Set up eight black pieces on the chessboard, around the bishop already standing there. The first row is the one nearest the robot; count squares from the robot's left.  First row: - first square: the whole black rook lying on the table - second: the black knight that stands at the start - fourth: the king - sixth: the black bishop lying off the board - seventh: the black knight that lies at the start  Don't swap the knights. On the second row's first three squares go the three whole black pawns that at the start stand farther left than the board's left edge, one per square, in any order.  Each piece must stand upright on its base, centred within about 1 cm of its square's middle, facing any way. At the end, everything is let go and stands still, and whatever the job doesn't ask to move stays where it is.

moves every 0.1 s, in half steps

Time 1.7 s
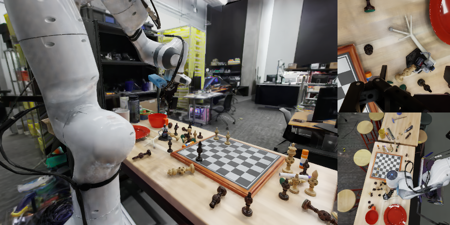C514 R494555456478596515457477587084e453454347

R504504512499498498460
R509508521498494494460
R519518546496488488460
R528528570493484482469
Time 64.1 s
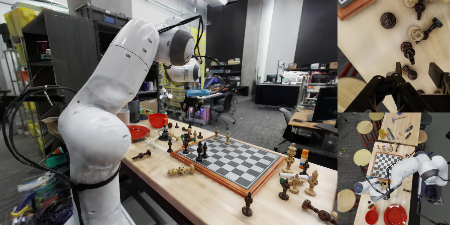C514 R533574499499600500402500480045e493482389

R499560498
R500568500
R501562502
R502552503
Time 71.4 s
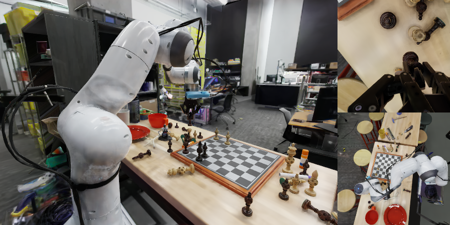C514 R533575499500600500402500479024e493482389

R501376494500492500490
R499358493499492498490
R498352491499492498490
R497354492499492498490
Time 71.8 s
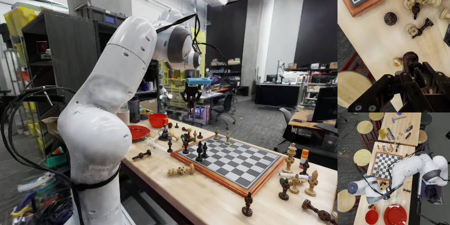C514 R534555499499600499403499475024e491479388

R497366492499492498490
R498376494499492498490
R495412478499492498490
R494444464499492498490
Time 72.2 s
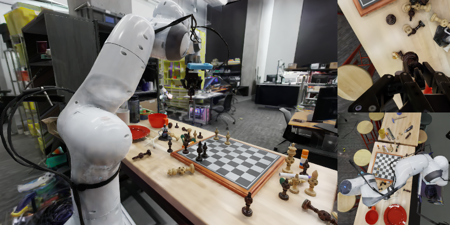C514 R533538498500600499404499471024e489478387

R493482437499494498490
R492506412498494497490
R492518399498496497490
R491524392499496496490
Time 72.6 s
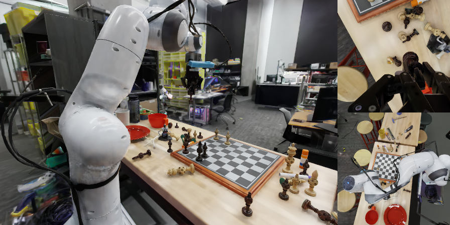C514 R533536489497600498406497467024e486472381

R489526386499496493490
R487528380501496492490
R487528378501496492490
R487528375501498492490
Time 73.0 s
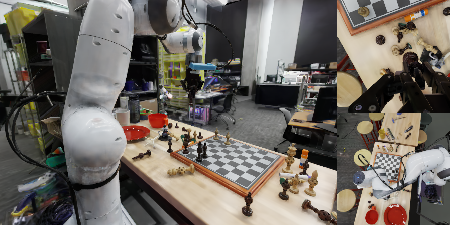C514 R531540476497600497407496464024e480464371

R487528375501498492490
R490528375503498490490
R490528375504498492490
R491526377504498492490
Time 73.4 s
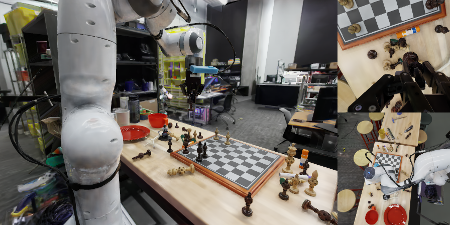C514 R529544461497600496408496461024e470458362

R491526377504498492490
R491524379504498492490
R491524382505498491490
R492524384505496491490
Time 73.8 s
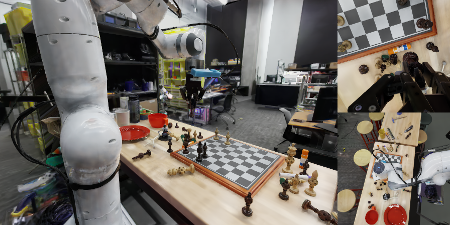C514 R528547446497600495409495459024e461455355

R492524384505496491490
R492524384505496491490
R492524387505498491490
R490524388505498491490
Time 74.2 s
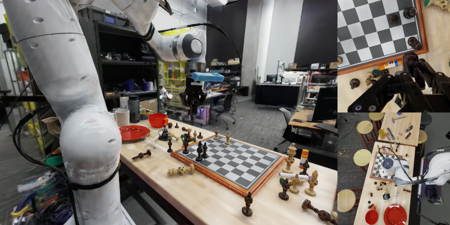C514 R527551433498600495410496456024e452454349

R493518414507500492490
R495528435507500492490
R497538454507500492490
R499564470505500493490
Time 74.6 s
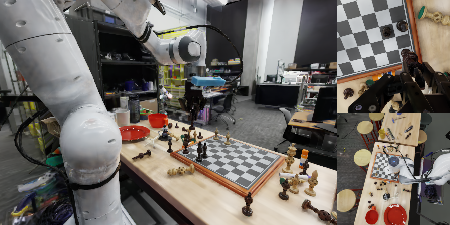C514 R526554423498600495411496455024e446455344

R501582479505502493490
R503574485505502493490
R504582492503502495490
R505582496503500495490
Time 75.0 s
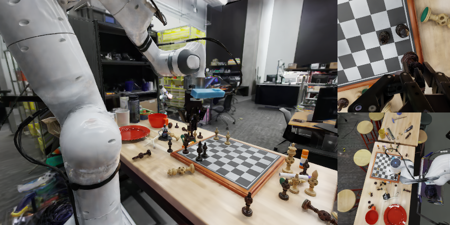C514 R526565420499600496411497455024e447454345

R504582499503500495490
R506576498503502495490
R506564498503502495490
R508552497502502493490
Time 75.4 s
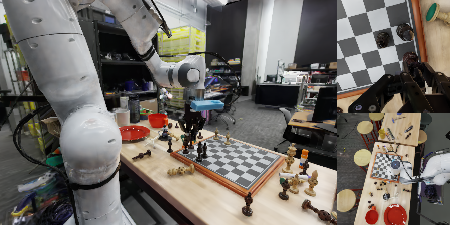C514 R525577421498600497411497455024e453454348

R508540497502502493490
R506532495501502492490
R508526494501502492490
R508524494501502492490
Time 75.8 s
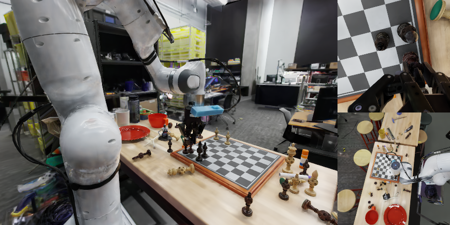C514 R525582421497600497411497455024e456455350

R509522493501502492490
R509522493499502493490
R509520493498502491490
R509516493498502491490
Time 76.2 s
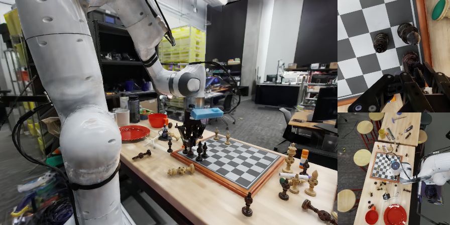C514 R525585421497600497411496455024e458455351

R509510493500502490490
R509506493501504492490
R509504493500504490490
R509502493500504490490
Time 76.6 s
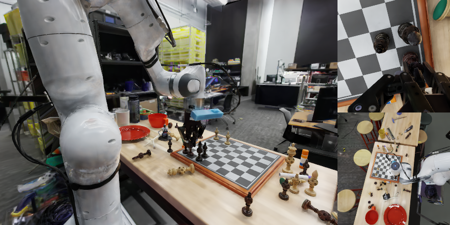C514 R525585421498600497411497455024e458455351

R509502493500502490490
R507502492499502493490
R504500492
R502498493
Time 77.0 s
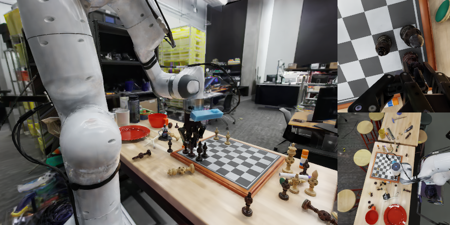C514 R526586421501600497410499456024e458455351

R501498494
R499498496
R499498496
hold
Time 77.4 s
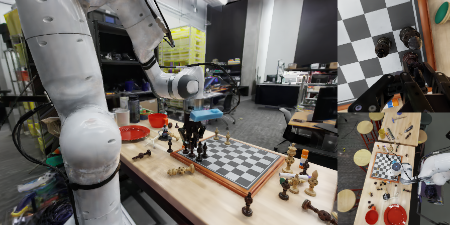C514 R526586420501600497410500456024e457455351

hold
hold
hold
hold
R500498503500500500514
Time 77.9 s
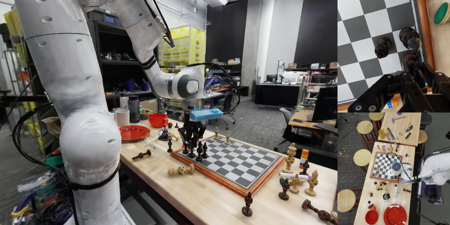C514 R526586420501600497410500456024e457455351

R500498503500500500510
R500498503501500502510
hold
hold
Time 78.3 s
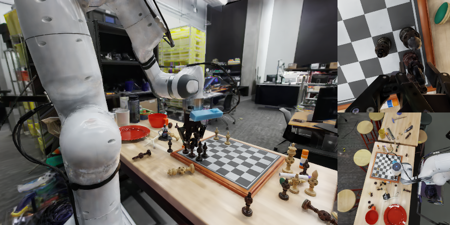C514 R526586420502600497410500456034e457455351

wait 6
R498486501
R498472501
R498436501
R497404500
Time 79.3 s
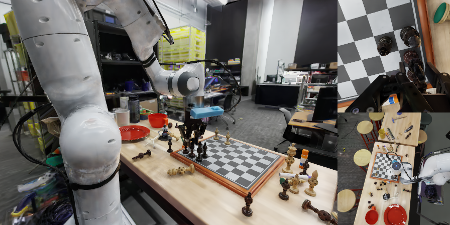C514 R527581420501600498410500457034e455455349

R499378496
R500364490
R514382466497498500500
R527404448
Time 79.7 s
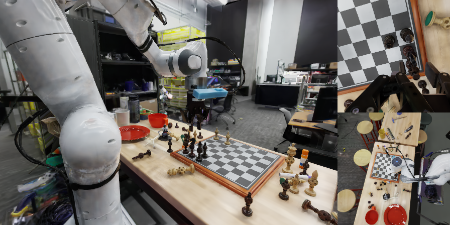C514 R529565419502600497410501457034e447454344

R541446429490500500517
R551476419483502498517
R558496413478504497514
R561502413473504496505
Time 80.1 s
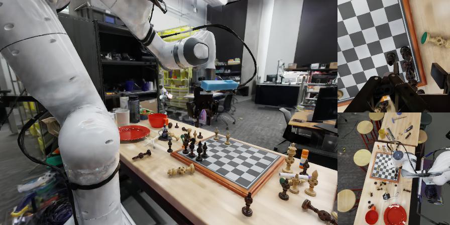C514 R536557407503600492409500459051e444455342

R565504415471504495500
R566502416468506495500
R550504445476506496500
R552504446475508494500
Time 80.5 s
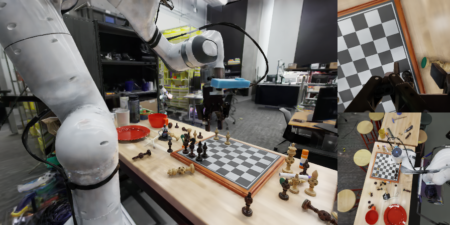C514 R543557396505598481408498461051e446455343

R554504439472508494500
R564502426468510492500
R550502445477508493500
R553504445477508493500
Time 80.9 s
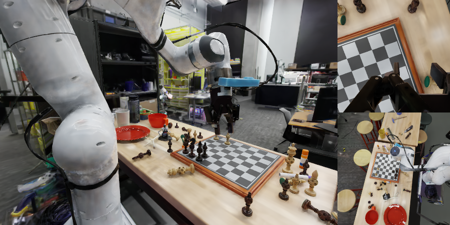C514 R550557387508595471407497464051e449454345

R555502438474508493500
R564502426470510491500
R552504446477508493500
R553504445477508493500
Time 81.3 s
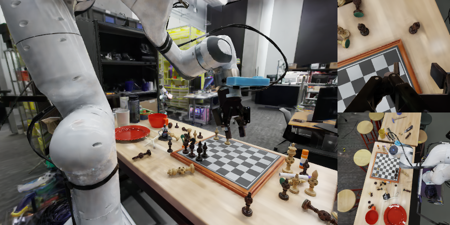C514 R556557378510591461406496467051e453454346

R558502438474508493500
R565502428471508490500
R555504446478508492500
R556504445477508490500
